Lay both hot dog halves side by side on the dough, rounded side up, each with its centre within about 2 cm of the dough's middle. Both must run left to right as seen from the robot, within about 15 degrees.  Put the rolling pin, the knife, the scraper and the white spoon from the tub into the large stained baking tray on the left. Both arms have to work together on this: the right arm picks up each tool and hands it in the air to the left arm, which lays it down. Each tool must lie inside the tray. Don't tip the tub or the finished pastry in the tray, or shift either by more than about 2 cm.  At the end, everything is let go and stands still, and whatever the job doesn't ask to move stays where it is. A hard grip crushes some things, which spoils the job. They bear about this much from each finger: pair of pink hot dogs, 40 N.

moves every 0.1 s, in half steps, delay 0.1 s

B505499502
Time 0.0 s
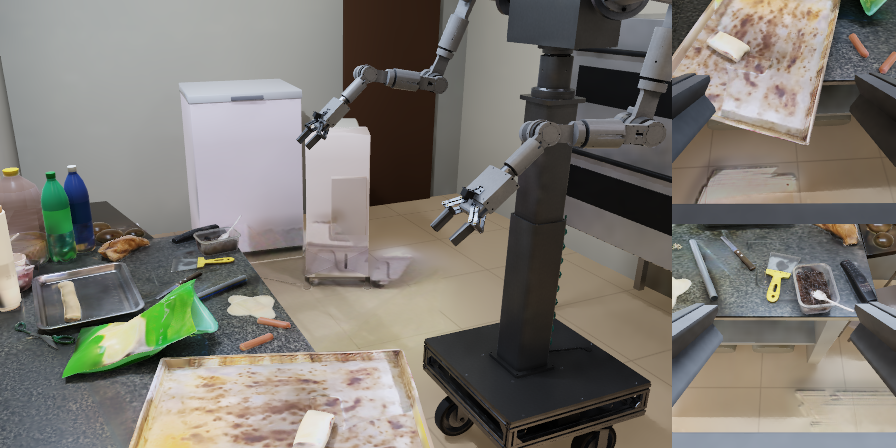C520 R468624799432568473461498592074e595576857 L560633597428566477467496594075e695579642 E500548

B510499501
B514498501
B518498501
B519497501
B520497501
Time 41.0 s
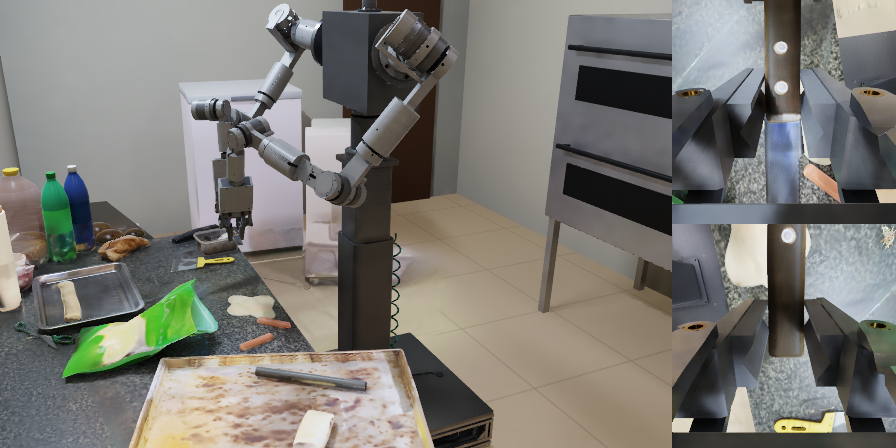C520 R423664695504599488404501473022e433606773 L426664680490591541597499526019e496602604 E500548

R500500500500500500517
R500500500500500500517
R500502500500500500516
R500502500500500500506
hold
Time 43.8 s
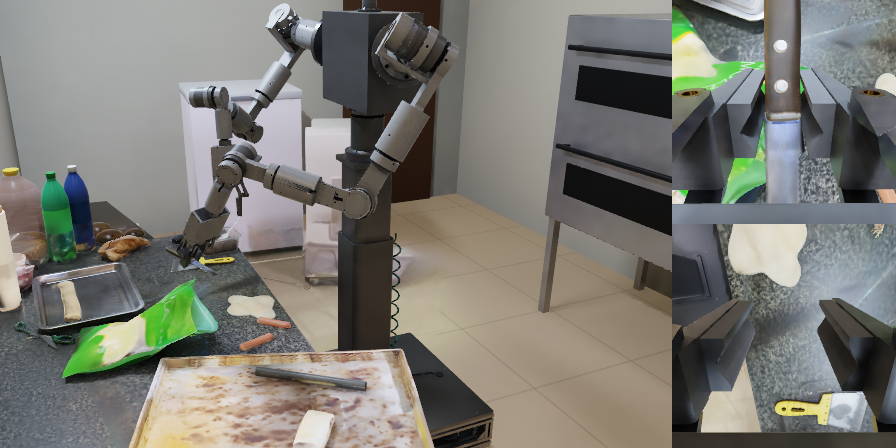C520 R421655701504599488403501474040e428605776 L400666629456580541563494578019e513609591 E500548

L518578251504436502490e573524486
L550582248500438500490e572520489
L580582256496440498490e569516492
L603578272494446498490e566514493
L616570297495452496490e559510494
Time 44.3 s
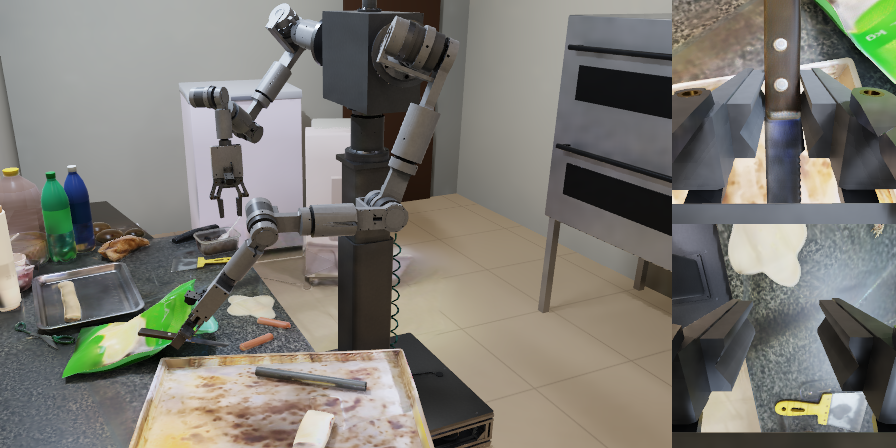C520 R421655701504599488403501474040e428605776 L411687563440579510509494599019e532615588 E500548

L618560329495460496490e549508497
L604548366493468497490e541506500
L582534404495476496490e530504500
L550520448497488497490e516502498
L518506484e508502501
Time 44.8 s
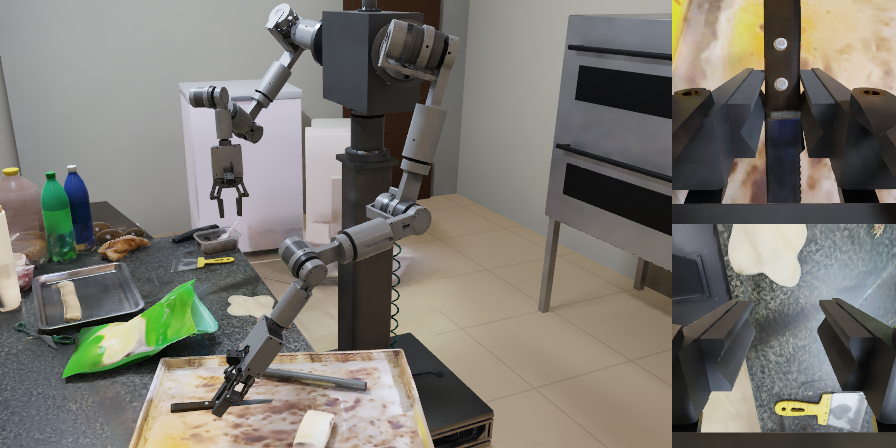C520 R421655701504599488403501474040e428605776 L438700525443581488478499598019e543616587 E500548

L503502497
hold
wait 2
R501506503499502497500e504504506
R505518513496506494500e512514523
R508536527494510489500e524526545
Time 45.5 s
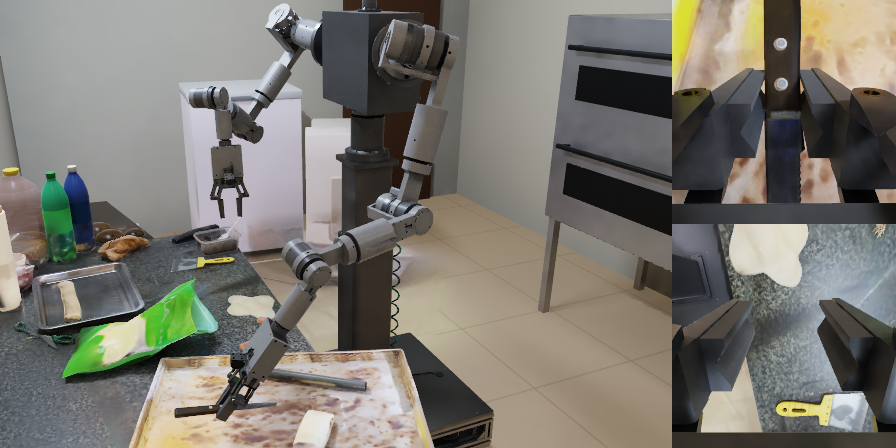C520 R421656702505599487403502475040e429607778 L440701524444581487477500597019e544616587 E500548

R509552545493514482500e535536565
R507562564492522479500e548540586
R501570583491528481500e560540604
R492574605490532483500e571534619
R483576632493536486500e579526631
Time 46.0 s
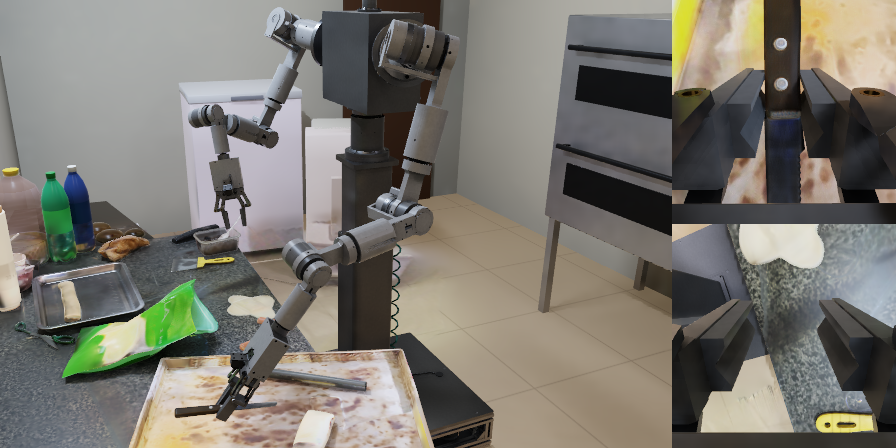C520 R422671717517596476402516493040e441615798 L440700524443581487477499597019e544616587 E500548

R476576657497538492500e585512636
R469570678501538498500e589498638
R469558700506538502500e588482635
R467542710510534507500e584468629
R468530712513530510500e578458618
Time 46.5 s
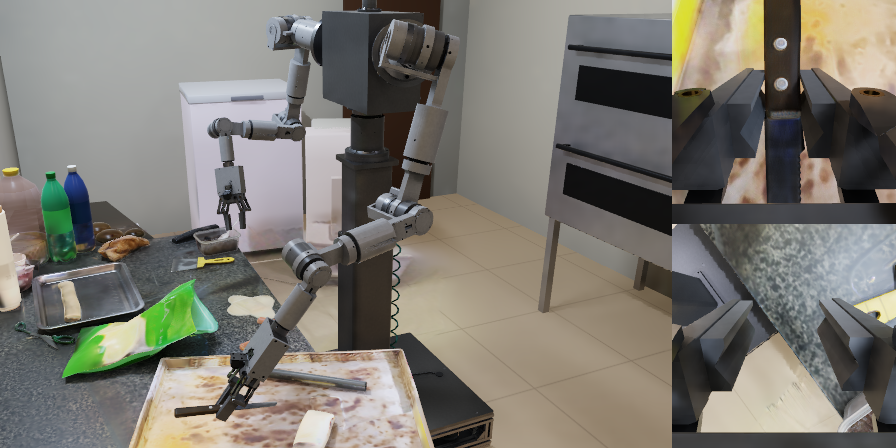C520 R414687762510595470406518527040e463615833 L440700524443581487477499597019e544616587 E500548

R470514703514526513500e572452607
R476500683516520513500e560450589
R483490652514514513500e548454571
R489488613511510509500e533464551
R494492565507504505500e516480529
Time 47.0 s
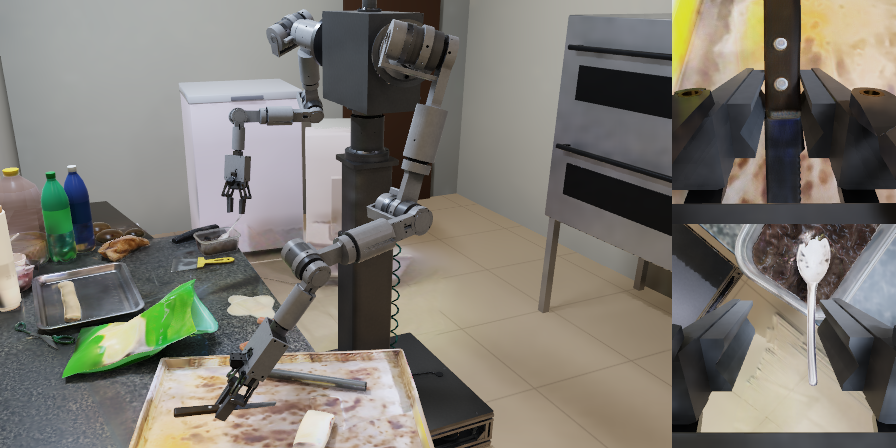C520 R406689809494598482412503547040e479603857 L439700524443581487477499597019e544616587 E500548

R499498523e504494510
hold
hold
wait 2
R502512505506500496500 L500512500
R506522511513500490500 L500524500
